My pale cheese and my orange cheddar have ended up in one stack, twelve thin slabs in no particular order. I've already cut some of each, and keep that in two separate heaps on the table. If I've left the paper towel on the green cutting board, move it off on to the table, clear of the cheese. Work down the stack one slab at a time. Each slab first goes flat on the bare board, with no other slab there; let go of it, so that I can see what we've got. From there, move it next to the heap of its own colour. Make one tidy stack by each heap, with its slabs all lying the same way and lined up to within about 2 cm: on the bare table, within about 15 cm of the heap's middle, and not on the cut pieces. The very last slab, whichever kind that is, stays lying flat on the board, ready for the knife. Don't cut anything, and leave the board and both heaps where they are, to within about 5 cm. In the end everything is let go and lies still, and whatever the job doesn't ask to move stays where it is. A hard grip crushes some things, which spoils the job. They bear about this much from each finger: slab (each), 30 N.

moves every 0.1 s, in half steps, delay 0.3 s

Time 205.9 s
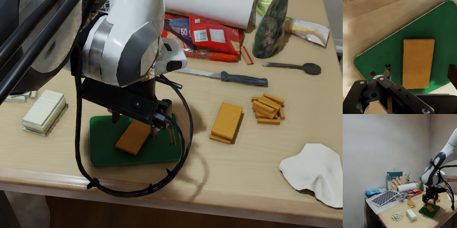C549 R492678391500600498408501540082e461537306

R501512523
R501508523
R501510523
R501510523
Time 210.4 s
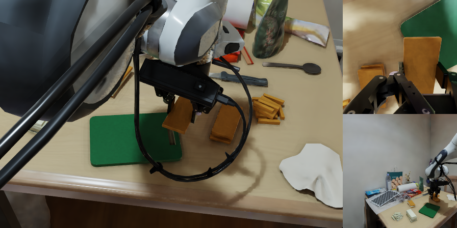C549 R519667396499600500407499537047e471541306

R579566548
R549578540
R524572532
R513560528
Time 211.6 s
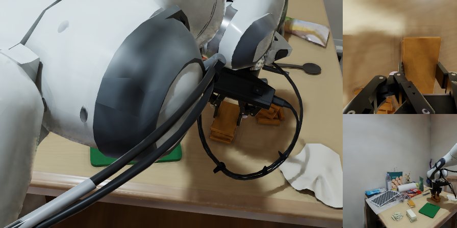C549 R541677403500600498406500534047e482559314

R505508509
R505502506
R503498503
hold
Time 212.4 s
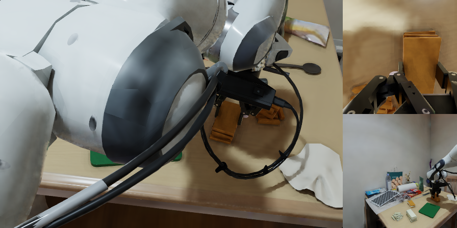C549 R543679406500600499406500534047e483562315

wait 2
R499500496500500500535
R499500496500500500535
R499500496500500500534
R499500496500500500524
R499500496500500500514
R499500496
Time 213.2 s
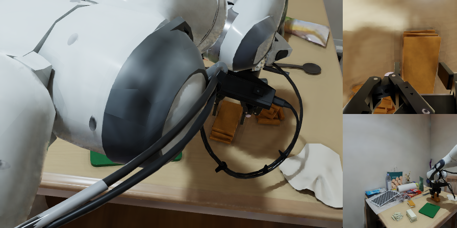C549 R543679406500600500406500534063e483562315

R499498496
R497498497
R497496497
R499496498
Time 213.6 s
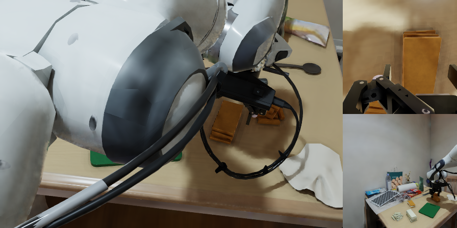C549 R543680406500600500406500534082e483562315

R499494498
R499494498
R499496498
R499482498
R499468498
R469448510
R437434521498502501500
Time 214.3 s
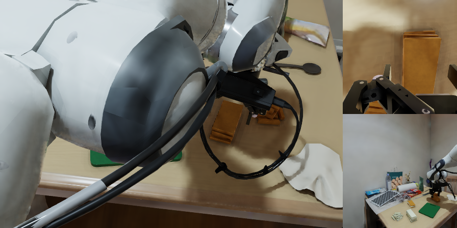C549 R543679406500600500406500534082e483562315

R389448538497506503500
R352468551494510502500
R332490557494514502500
R329504557493516501500
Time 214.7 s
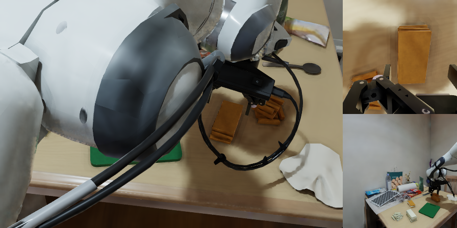C549 R539672409501600502405500533082e481558314

R336508556494518499500
R343508555494520499500
R348506559494520499500
R351506562494520499500
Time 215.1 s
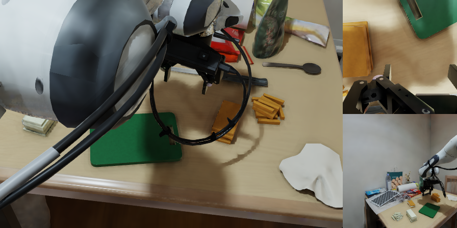C549 R514669419499600502407499536082e471555317

R367516562496518498500
R381528563495516497500
R423554548495512497500
R459574535495510497500
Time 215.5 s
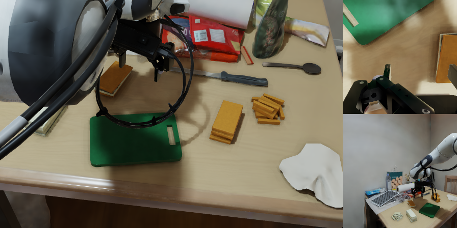C549 R489669427499600502409498542082e462556319

R491574523495508497500
R507564520496508498500
R509542521497506497500
R508524522500506497500
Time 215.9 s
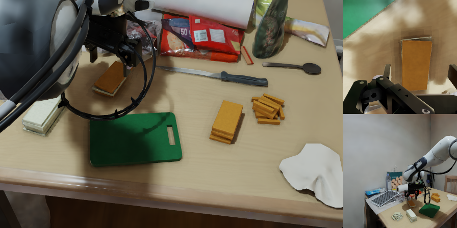C549 R475674432499600501410498544082e456560322

R505514522500506497500
R504510520500506497500
R505512519500506497500
R504514517500506497500
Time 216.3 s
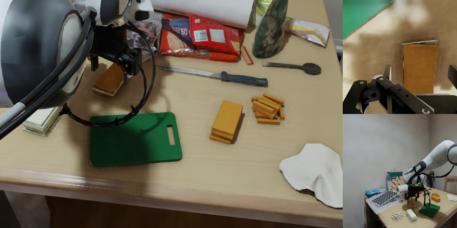C549 R476679432499600500410499545082e457565324

R504512515500506497500
R504506515
R505498512
R504492507
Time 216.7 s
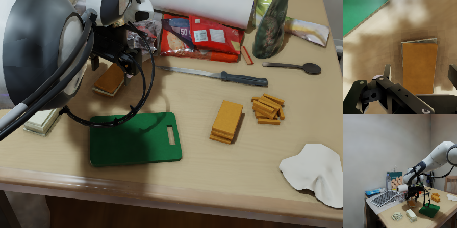C549 R476680433499600500411499546082e457566325

R501492502
R502494496
R501496494
R501498494
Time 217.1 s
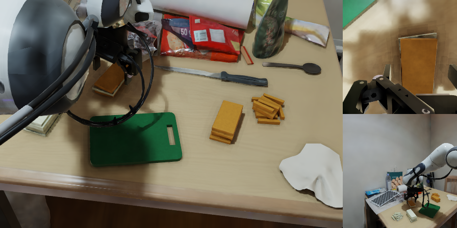C549 R476681435500600501412499547082e457568326

R499498496
R499498496
R497498497
R497498497
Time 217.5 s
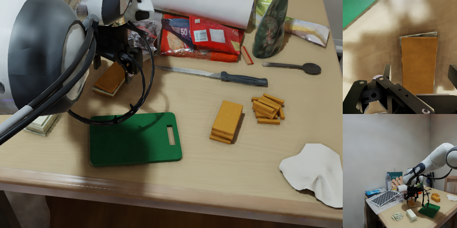C549 R476681435500600500412500547082e457568326

R497498497
R497498497
R499498496
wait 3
R502500496498496501500
R502500496498494501500
R502500496500494500500
hold
R502498499500494500460
R500498500500494500460
R500498500501496502460
R499498498501496502465
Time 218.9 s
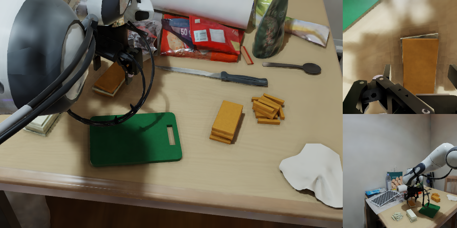C549 R476681434500600500412501547081e457568326

R499498498501498502475
R500500500501498502486
R498500501501500502487
R500500503501500502487
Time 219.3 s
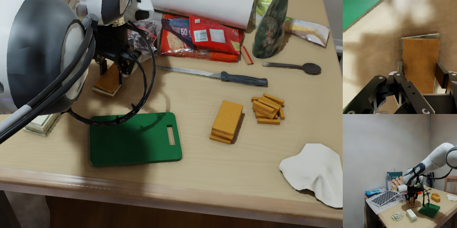C549 R477681434501600499411501545048e457568325

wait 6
R498502504
R497502503
R497490503
R497478503
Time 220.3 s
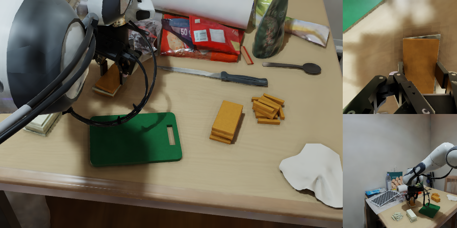C549 R477681434500600500411501545048e457567325

R498462501
R499450498
R498452494
R498462488
R497478484493500501490
R497490484493500501490
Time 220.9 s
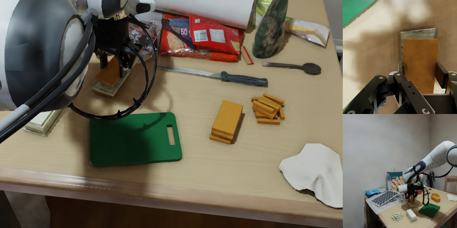C549 R477676436500600502411500545048e457566325

R497498484493500501490
R498500486493500501490
R498500486
R497498487
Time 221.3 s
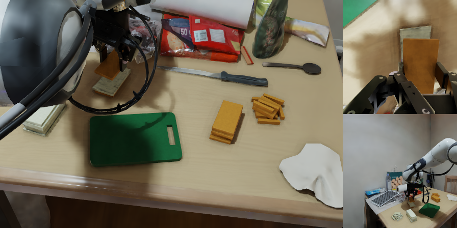C549 R477672436500600502411499545048e457564324

R498498491
R499496496
hold
hold
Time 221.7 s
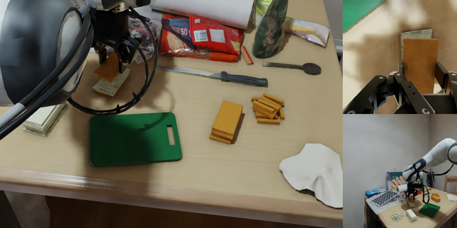C549 R476673434500600500411500545048e457563324

hold
hold
hold
hold
